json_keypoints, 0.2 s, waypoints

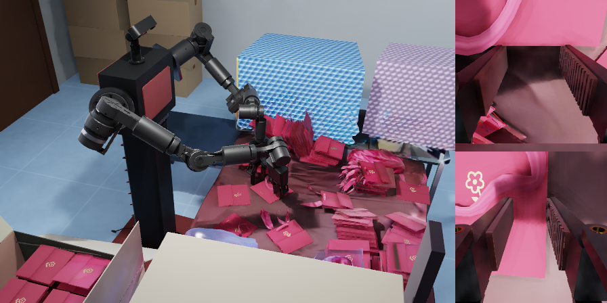R 556 25 22, 1 33 -94, 83 -53 -18, 30. L 439 93 13, 0 0 -100, -54 -84 0, 49. Camera 866 -1473 1280, -28 77 -56, 94 34 0
{"right": {"points": [554.9, -14.6, 134.9, 535.6, 38.0, 26.0, 576.7, 11.6, 17.2]}, "left": {"points": [439.4, 93.5, 132.7, 420.3, 64.3, 12.8, 457.8, 122.0, 12.6]}}

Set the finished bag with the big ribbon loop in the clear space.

{"right": {"points": [554.6, -14.8, 134.1, 539.7, 35.2, 24.3, 572.3, 13.9, 17.3]}, "left": {"points": [439.3, 93.8, 132.7, 420.2, 63.5, 12.9, 458.0, 122.8, 12.5]}}
